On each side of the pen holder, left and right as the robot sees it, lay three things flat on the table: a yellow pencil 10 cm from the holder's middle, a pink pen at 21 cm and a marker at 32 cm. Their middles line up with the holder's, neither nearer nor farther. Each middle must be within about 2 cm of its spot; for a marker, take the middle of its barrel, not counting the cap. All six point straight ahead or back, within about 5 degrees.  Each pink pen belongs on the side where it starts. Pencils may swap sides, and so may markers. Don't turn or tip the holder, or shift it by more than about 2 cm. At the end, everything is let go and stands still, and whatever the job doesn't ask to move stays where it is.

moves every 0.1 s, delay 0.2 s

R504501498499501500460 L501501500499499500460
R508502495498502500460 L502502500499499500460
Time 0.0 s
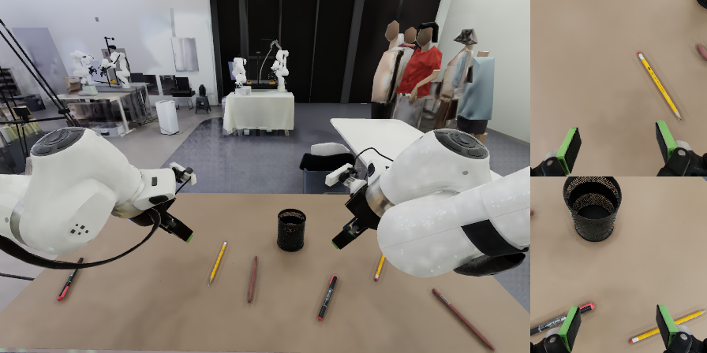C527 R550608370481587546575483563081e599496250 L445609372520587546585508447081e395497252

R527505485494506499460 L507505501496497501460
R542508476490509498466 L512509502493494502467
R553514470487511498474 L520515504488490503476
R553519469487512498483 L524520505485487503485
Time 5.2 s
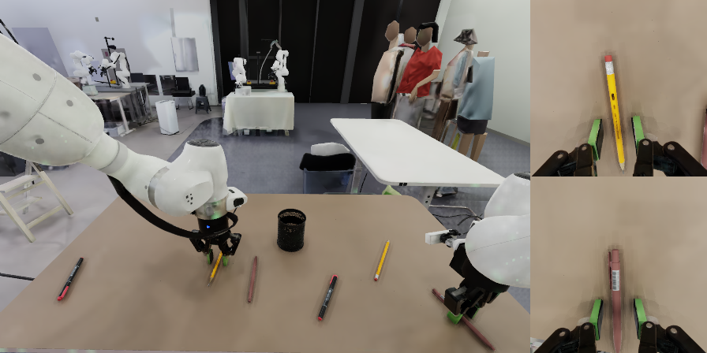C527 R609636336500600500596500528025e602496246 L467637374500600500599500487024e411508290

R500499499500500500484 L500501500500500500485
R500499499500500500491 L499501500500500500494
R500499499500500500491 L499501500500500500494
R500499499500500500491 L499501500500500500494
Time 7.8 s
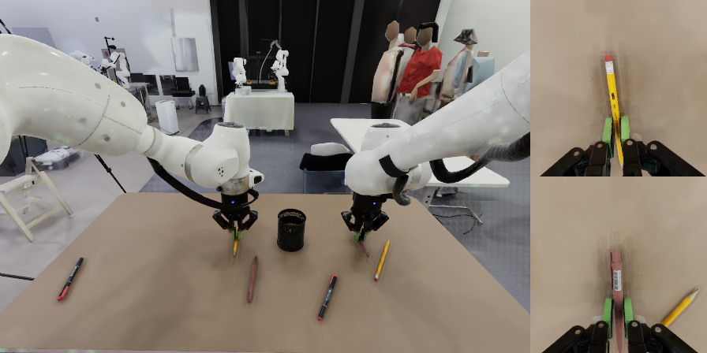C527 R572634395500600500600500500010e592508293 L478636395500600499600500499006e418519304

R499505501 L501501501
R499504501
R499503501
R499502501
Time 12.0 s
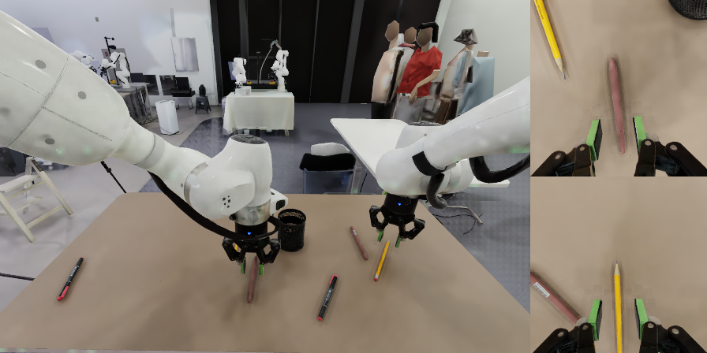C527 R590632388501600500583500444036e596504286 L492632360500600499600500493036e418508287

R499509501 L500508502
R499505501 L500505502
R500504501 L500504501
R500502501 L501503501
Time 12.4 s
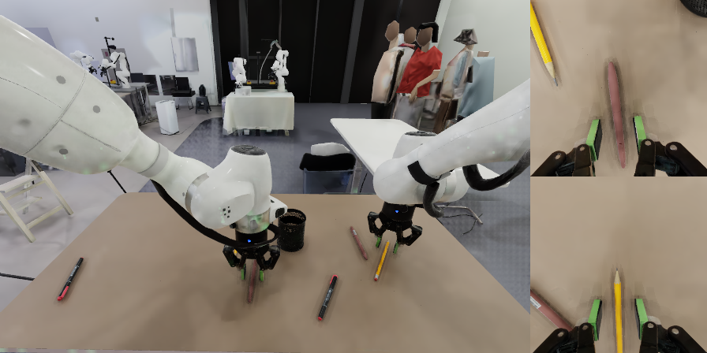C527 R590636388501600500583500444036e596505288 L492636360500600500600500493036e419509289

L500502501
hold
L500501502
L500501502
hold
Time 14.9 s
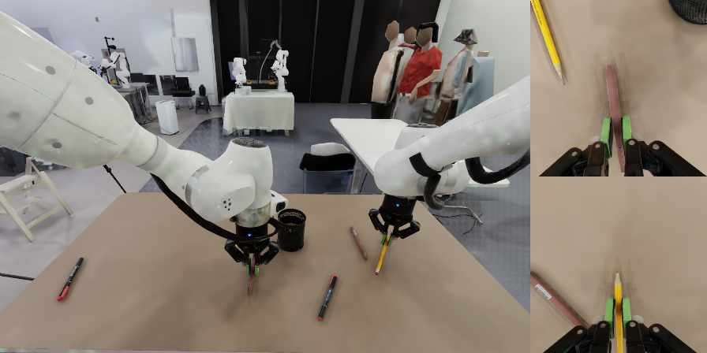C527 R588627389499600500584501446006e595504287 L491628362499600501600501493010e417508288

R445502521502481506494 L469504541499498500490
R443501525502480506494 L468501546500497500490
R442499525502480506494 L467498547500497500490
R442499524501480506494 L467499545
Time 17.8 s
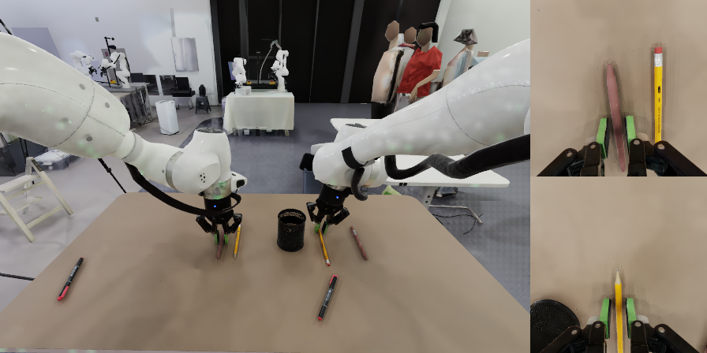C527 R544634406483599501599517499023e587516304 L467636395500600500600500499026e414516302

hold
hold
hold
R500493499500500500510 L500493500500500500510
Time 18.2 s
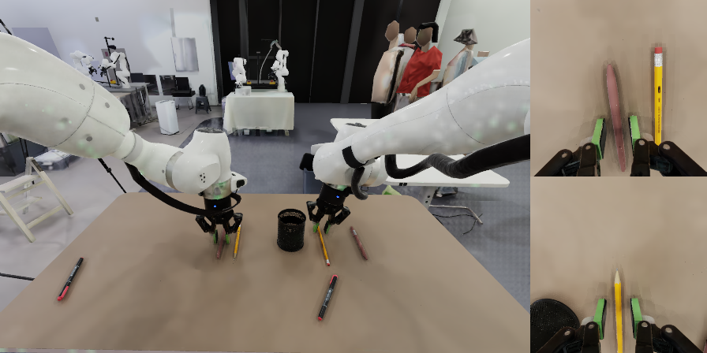C527 R544634406483599500599517499026e587516304 L467636395500600500600500499026e414516301

R500486500500500500510 L500486500500500500510
R501480497500500500508 L492479497500499500507
R503481495 L484477493
R506491487500503499500 L464487486499498500500
R509498480499505498500 L450497480499496500500
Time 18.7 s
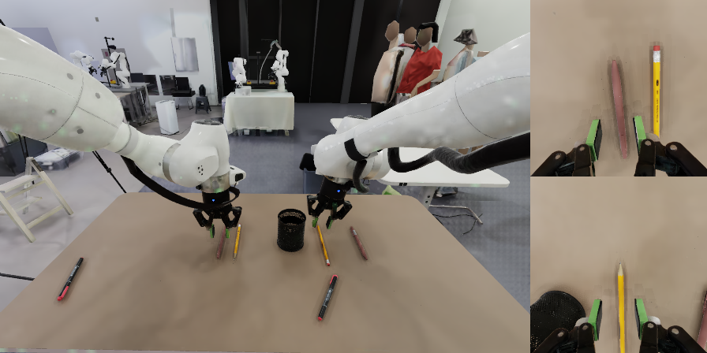C527 R544627405483599500599517499036e588513300 L463629394500600501600500500036e412512297

R512502467500508497500 L442503477499496499500
R513500460500510497500 L443501477500496499500
R511499449500511496500 L443499477500496499500
R508499445500511495500 L443500478501496499500
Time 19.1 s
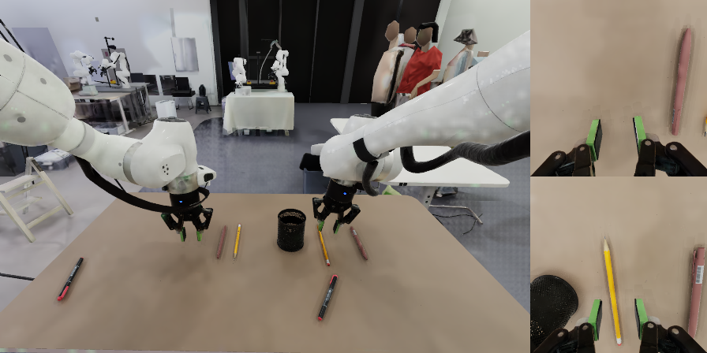C527 R549627393486599500598514488036e589508291 L440628385499600499600501507036e405505287

R499500442500512495500 L443501478500496499500
R493501441500513495500 L443500478500496500500
R485501446500512495500 L443499479500496500500
R481500450500512496500 L443500478500496499500
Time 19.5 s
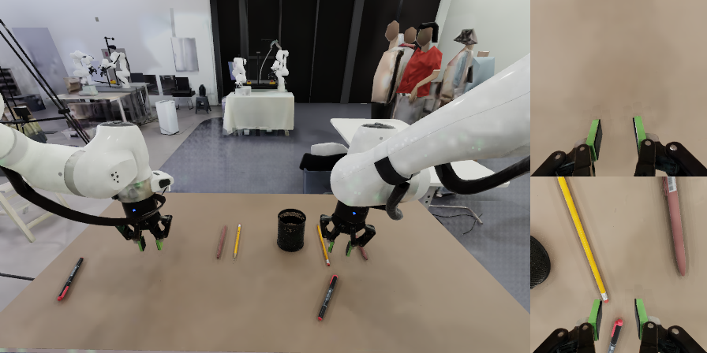C527 R549627369493600500595507470036e591500276 L415628376499600499599501514036e398501276

R479500460499510497500 L442500478500496499500
R480500467500509497500 L443500479501496499500
R485500478500507497500 L447499481501497500500
R489500483500504498500 L451500482500497500500
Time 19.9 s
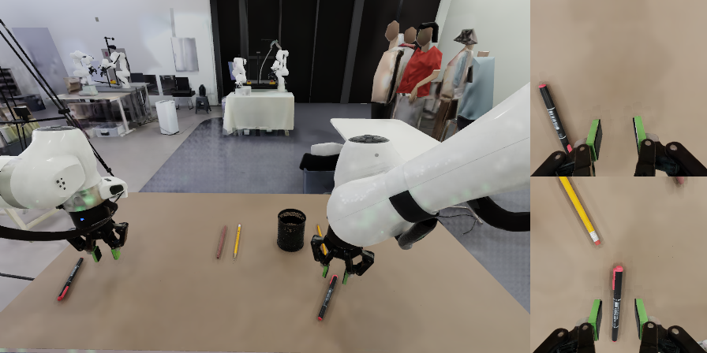C527 R540627351498600500589502455036e591497265 L390628367500600500598500521036e394498267

R496499492 L470500489
R498500497 L485500494
L498500499
hold
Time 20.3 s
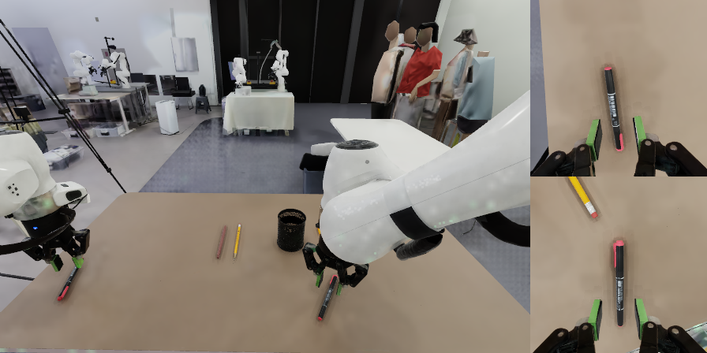C527 R537627347499600500588501452036e591497263 L375628361500600500597500523036e391498263

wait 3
R500506499 L498505501
R501512499 L497511501500499500500
R500517500 L497517502
R500518502 L498518502
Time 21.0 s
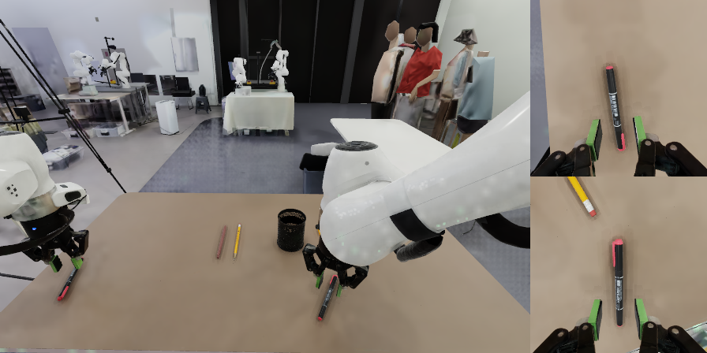C527 R537629346500600500588500452036e590497264 L374630361500600500597500524036e391498264

R500513502 L500513501
R500509502 L500508501
R501504501 L501505501
R501503501 L501504501
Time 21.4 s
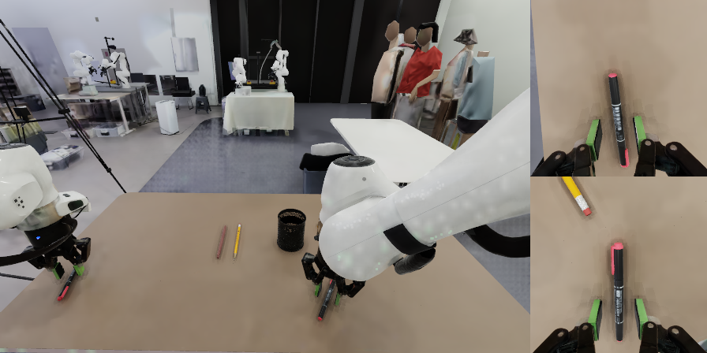C527 R537635346499600500588500452036e589498267 L374635361500600500597500524036e391499269

R501502501 L501503501
R500502502
R500501502
hold
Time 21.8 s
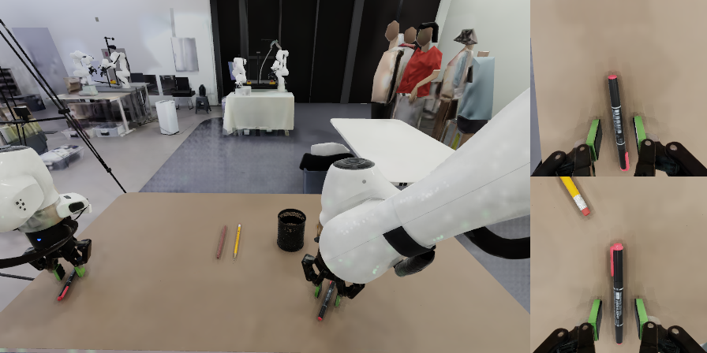C527 R537635346499600500588500452036e589498268 L374636362500600500597500524036e391499269

hold
hold
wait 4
R500501500500501499464 L500500500500499500464
R500501500500501499464 L500500500500499500464
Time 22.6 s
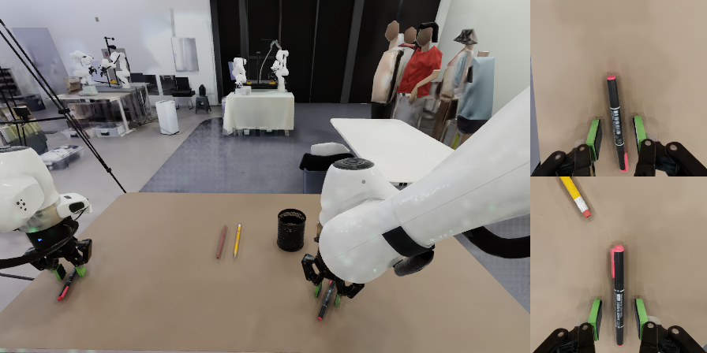C527 R537636346500600500588500452036e589498268 L374636362500600500597500524036e391499270

R500501499500500500467 L500500500500500500467
R500500499500500500475 L500500500500500501476
R500499499500500500484 L499500500500500501485
R500499499500500500490 L499500500500500500490
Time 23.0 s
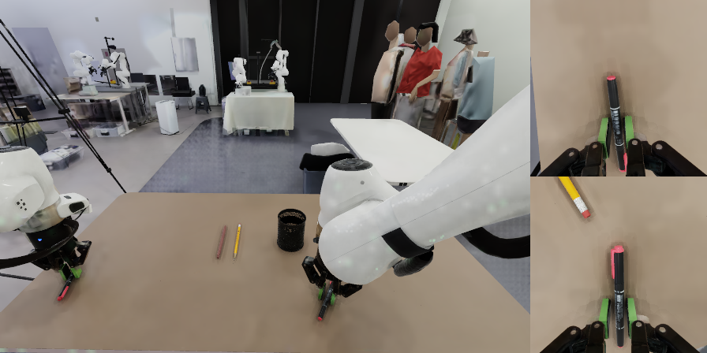C527 R537636347500600500588500452010e588498269 L374636362500600500597500525010e391499270

R501499499500500500490 L500500499500500500490
R501500499500500500490 L500500500500500500490
hold
hold
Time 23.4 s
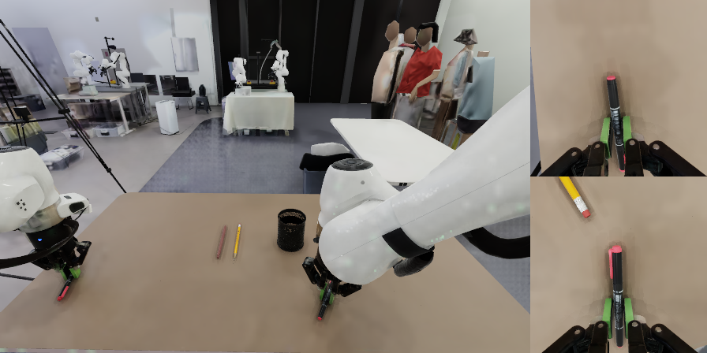C527 R537636346500600500588500452010e589498268 L374636362500600500597500525010e391499269

R500493501 L500494500
R500486501 L500487500
R506475504499499500490 L505475501
R511470507499497500490 L509468503499501500490
R527481520499494500490 L525479511499503500490
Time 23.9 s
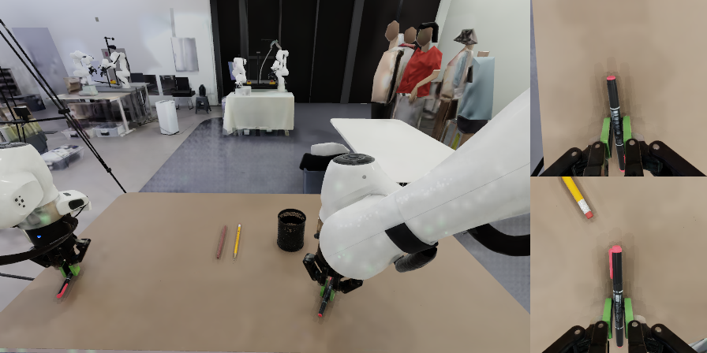C527 R538630347500600501588500452010e590498266 L374631362500600500597500525010e391498268

R539494528500491500490 L538493518499504500490
R549504537500490500490 L552503525500505500490
R548502540500489500490 L554501529500506500490
R548500540499489500490 L555499530500506499490
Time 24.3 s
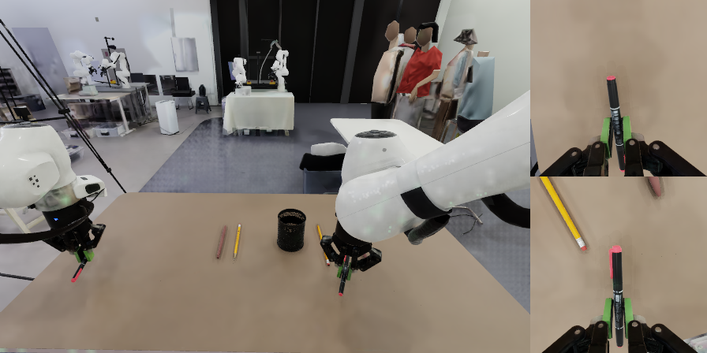C527 R553625358500600500593500463010e593497265 L390626369500600500598500518010e394499268

R550501539499489499490 L555500529499505499490
R549501539500489499490 L555500529499505500490
R548501538500489500490 L555499529499506500490
R549501538499489500490 L553499529500506500490
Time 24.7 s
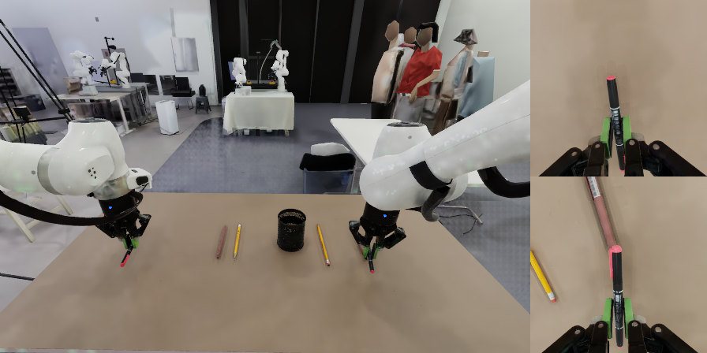C527 R574625375500600501598500479010e595499274 L414626382500600500600500509010e398502279

R549500539499489500490 L551500528500505500490
R539505533499491500490 L540504522499504501490
R531509526499492500490 L530507517499503501490
R516518514500495500490 L513516509
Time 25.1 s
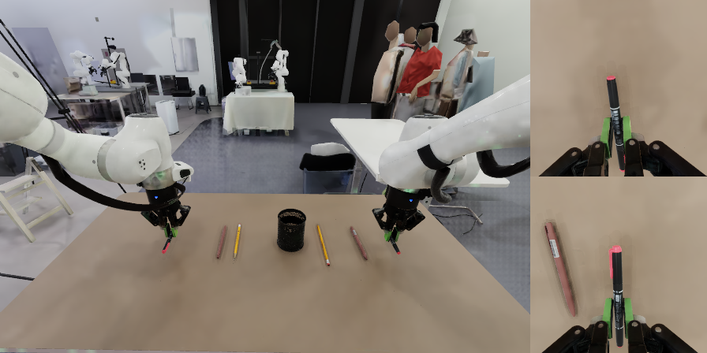C527 R595626390500600500600500495010e597503284 L436627393500600500600500501010e404506290

R507524508 L505523504
R500520502 L500519501
R500512501 L500510501
R499504501 L499502500
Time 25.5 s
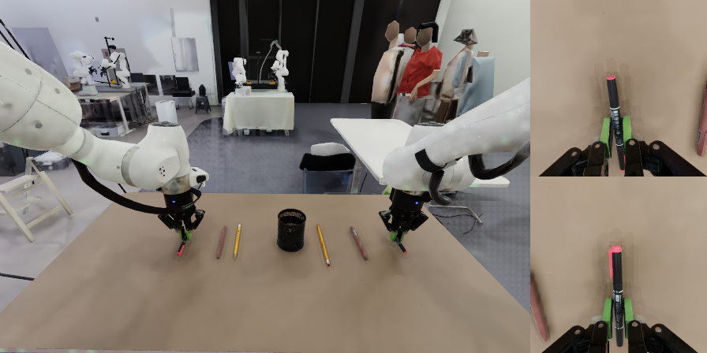C527 R599634394500600500600500499010e598506291 L439635395500600500600500500010e406510296

R500504500 L499502500
R500504501 L499502500
R500503501
hold
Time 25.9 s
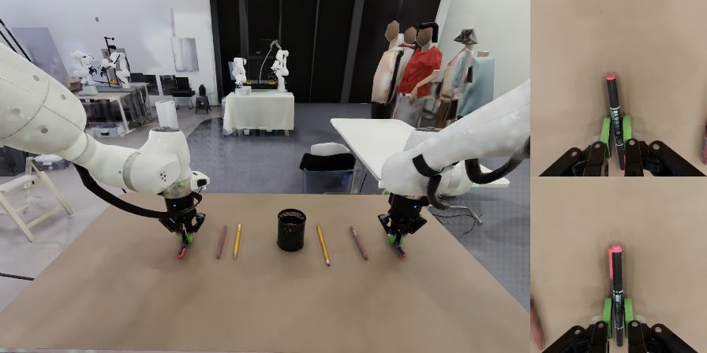C527 R599635394500600500600500499010e598507292 L439636395500600500600500500010e407511297

hold
R500500501500500500516 L499500501500501500516
R500498501500500500516 L499500501500501500516
R500498500500500500516 L500500501500500500516
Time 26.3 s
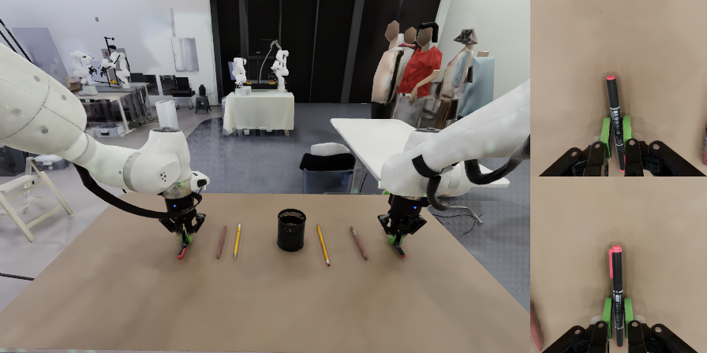C527 R599635394500600500600500499010e598507293 L439636395500600500600500499010e407511297

R500499499499500500508 L501500500500500500514
L501499500500500500505
hold
hold
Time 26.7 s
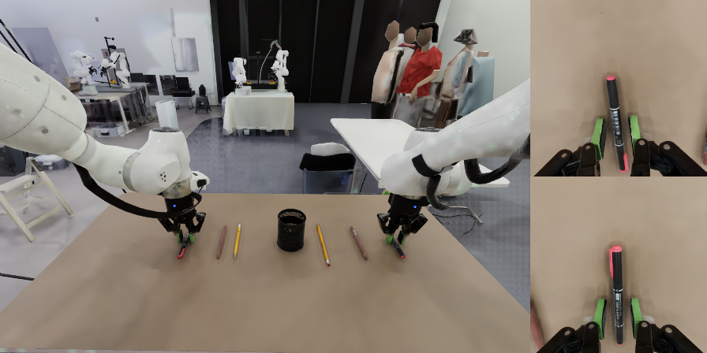C527 R599635394500600500600500499026e598507293 L439636395500600500600500499026e407511297

hold
hold
R500495500500500500534 L500493499500500500510
R500490500500500500534 L500486500500500500510
R500468499500500500532 L507479501500500500507
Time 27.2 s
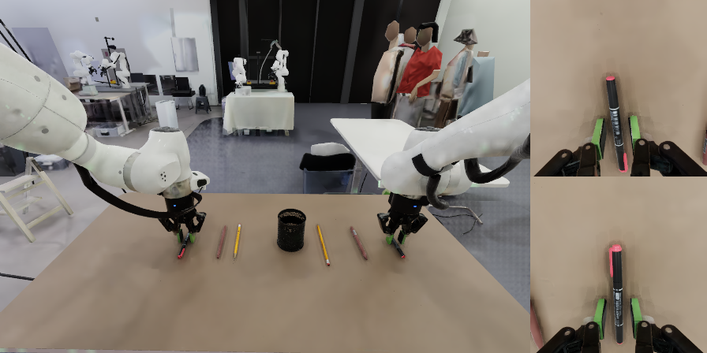C527 R599634394500600500600500499028e598506291 L439636395500600500600500499028e407511297

R501451498500500500524 L514477503
R504443498500500500516 L534487508
R507450498499500500508 L548497513
R509472500 L560504517
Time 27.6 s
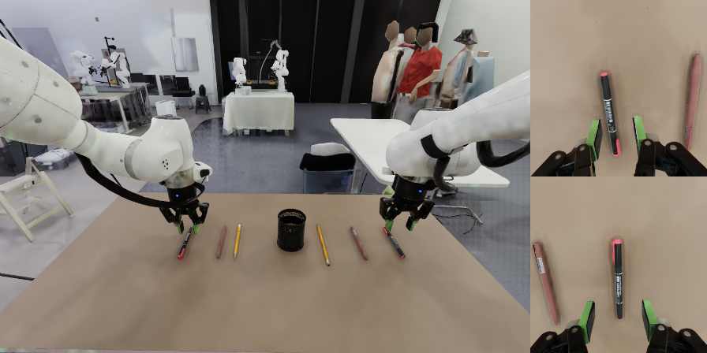C527 R599616394500600501600500499060e598503286 L445627397500600500600500499036e409511297

R509486500 L560503519
R508498500 L552498518
R507500500 L545498515
R505500500 L527500510
